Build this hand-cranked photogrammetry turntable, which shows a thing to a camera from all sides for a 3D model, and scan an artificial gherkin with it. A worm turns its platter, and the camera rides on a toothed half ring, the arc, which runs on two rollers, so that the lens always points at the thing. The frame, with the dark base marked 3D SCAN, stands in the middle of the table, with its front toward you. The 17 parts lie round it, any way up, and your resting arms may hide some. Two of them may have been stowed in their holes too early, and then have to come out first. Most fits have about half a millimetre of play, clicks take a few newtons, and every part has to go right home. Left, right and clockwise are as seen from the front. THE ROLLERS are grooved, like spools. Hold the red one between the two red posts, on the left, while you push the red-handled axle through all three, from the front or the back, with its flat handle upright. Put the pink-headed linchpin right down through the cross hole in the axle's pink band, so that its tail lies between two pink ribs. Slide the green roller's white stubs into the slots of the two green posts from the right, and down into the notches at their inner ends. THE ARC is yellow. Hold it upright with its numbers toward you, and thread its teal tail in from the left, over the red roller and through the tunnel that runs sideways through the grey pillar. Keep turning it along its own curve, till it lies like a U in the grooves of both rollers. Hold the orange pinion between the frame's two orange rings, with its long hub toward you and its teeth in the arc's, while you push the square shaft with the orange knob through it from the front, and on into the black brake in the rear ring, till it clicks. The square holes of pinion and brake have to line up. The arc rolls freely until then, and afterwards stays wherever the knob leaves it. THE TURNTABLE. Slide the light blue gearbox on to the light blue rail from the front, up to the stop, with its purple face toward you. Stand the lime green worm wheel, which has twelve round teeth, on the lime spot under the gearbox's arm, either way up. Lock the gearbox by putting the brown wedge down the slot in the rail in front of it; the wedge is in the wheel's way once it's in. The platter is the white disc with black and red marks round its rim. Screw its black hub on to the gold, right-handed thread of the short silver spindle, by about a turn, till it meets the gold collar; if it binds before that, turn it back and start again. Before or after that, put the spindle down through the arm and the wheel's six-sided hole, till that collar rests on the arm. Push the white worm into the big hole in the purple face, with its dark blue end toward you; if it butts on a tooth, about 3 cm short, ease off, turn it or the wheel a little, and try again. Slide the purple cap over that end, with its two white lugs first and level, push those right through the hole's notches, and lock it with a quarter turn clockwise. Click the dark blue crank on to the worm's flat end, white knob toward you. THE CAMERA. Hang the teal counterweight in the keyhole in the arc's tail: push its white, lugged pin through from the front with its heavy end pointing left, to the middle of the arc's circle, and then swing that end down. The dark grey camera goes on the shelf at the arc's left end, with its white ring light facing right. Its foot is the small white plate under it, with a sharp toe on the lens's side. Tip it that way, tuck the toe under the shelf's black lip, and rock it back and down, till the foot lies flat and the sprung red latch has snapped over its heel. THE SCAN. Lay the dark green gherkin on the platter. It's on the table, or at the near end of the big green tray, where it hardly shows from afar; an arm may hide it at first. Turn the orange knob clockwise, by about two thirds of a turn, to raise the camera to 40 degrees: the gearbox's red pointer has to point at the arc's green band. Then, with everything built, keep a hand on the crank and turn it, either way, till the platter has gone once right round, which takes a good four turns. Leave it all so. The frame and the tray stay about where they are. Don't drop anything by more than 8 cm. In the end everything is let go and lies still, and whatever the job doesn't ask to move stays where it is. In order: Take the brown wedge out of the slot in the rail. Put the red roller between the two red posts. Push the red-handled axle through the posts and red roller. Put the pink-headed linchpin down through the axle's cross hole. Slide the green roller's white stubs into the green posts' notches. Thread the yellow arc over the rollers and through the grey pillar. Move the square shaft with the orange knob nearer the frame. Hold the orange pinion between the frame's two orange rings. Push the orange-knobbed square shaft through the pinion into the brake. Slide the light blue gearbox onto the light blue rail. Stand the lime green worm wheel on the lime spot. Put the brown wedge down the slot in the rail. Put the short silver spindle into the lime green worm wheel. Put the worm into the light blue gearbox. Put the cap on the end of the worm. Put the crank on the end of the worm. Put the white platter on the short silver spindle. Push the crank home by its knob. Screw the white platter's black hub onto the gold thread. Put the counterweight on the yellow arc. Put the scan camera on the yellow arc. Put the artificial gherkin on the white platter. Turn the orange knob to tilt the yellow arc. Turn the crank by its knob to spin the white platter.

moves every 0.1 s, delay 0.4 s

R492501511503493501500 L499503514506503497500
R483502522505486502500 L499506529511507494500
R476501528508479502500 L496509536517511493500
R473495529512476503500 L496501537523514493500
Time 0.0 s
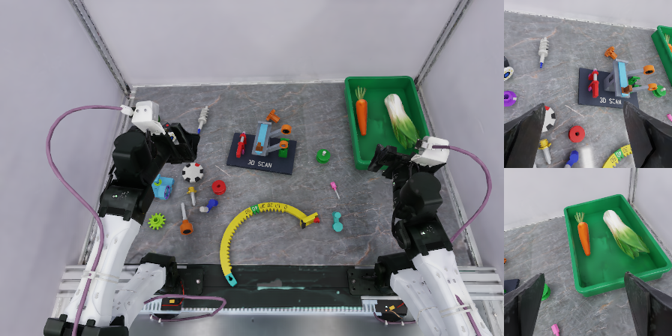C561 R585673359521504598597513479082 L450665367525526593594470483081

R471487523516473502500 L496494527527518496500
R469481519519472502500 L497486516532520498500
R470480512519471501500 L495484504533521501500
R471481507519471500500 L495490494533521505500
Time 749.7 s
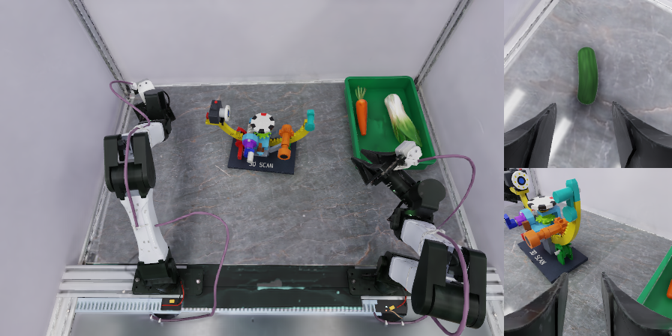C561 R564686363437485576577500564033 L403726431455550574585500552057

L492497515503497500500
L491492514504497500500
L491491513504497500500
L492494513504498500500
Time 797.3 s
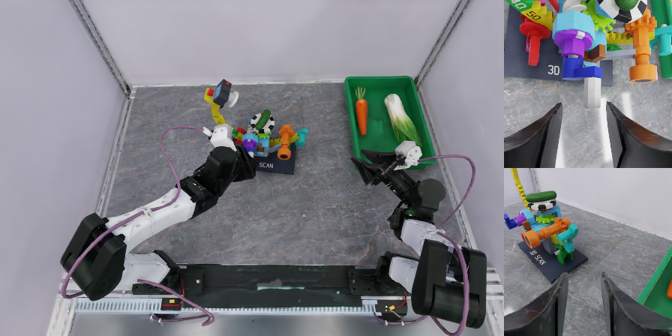C561 R564686363437485576577500564033 L490702368534547581588454489045

L507486509504501498500
L506484507504501498500
L506484506504501498500
L505485506504501498500
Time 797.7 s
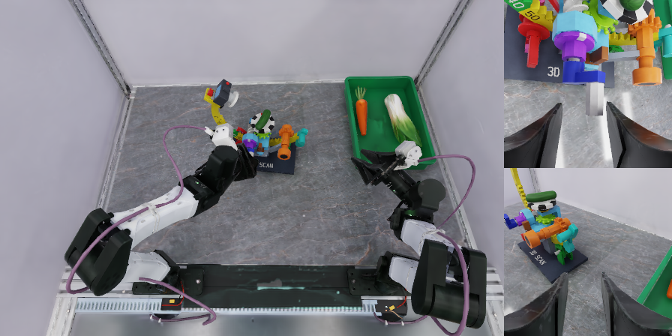C561 R564686363437485576577500564033 L490704370534547581588453490045

L505485506503501498500
L505487505503501498500
L503492503
L501498501
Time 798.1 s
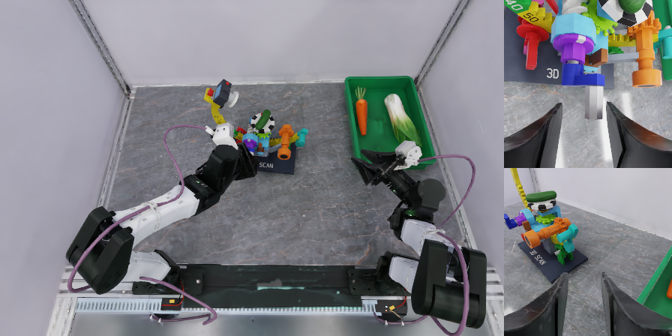C561 R564686363437485576577500563033 L491703371535547581588453489045

hold
hold
L499501500500500500462
L499501500500500500462
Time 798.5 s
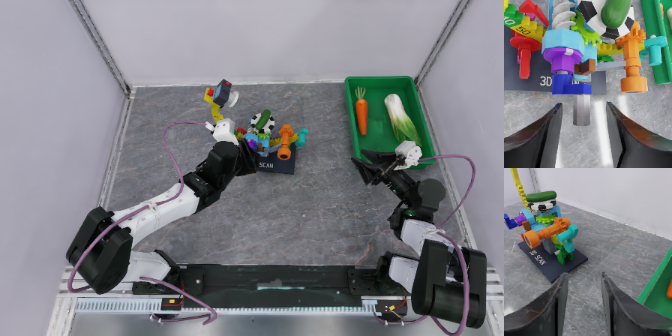C561 R564686363437485576577500563033 L492700372536543582587452487045

L499501500500500501474
L500501499500500500492
L500501499500500500492
L500501499500500500492
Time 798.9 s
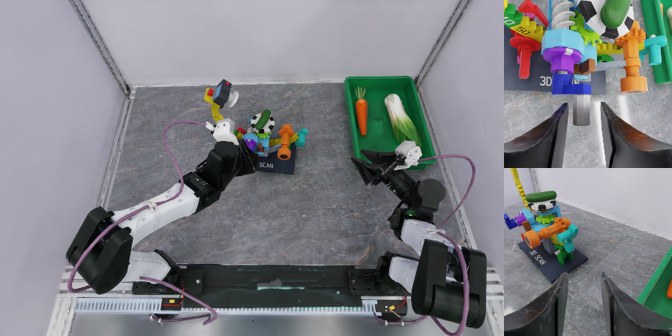C561 R564686363437485576577500563033 L492700372537543582587452487015

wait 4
L502503498
L505505497499500500490
L507507496
L508509496498501501490
L508509496
L508509496
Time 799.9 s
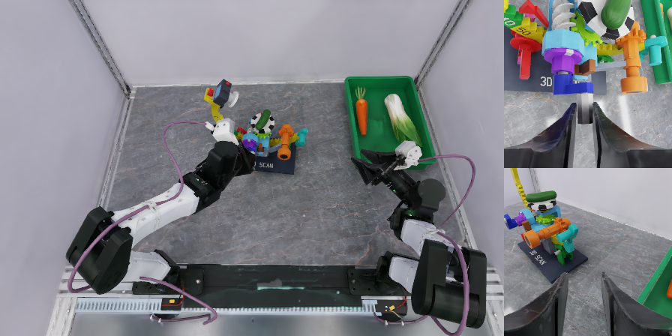C561 R564686363437485576577500563033 L492700372537543582587452487015

L507510496
L506510497
L505511497
L505512496
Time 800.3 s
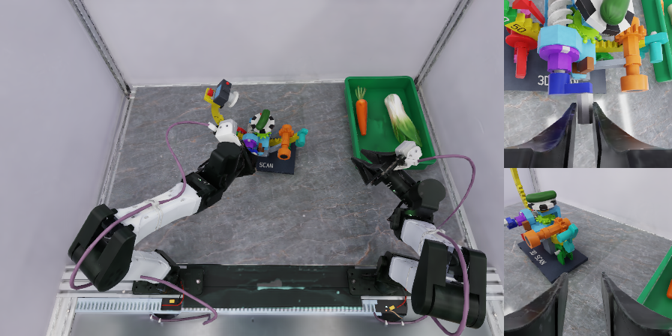C561 R564686363437485576577500563033 L494701372537544581587453486015

L504510496
L504511496
L503512497
L503514497
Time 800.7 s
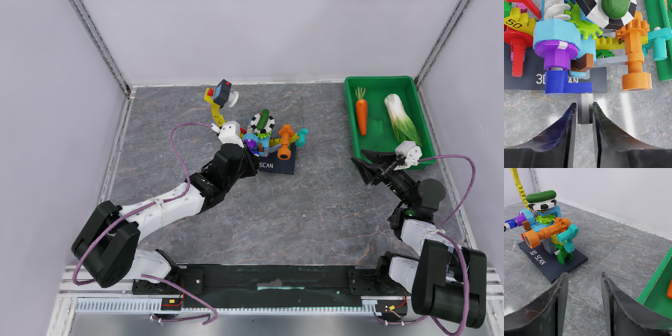C561 R564686363437485576577500563033 L495704372537545581587453486015

L502515497498498500490
L502511497
L501510497
L500510497
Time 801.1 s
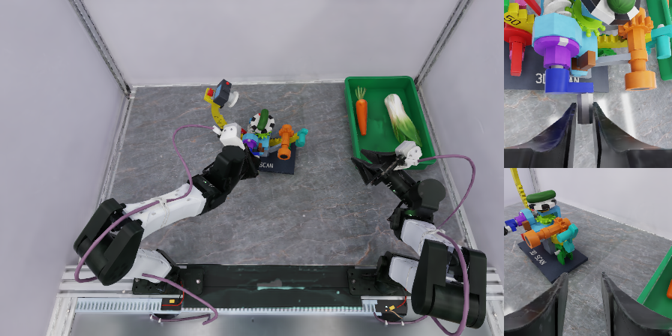C561 R564686363437485576577500563033 L495706372537545582588454486015

L498512498
L497514499
L497514499498498499490
L497514498
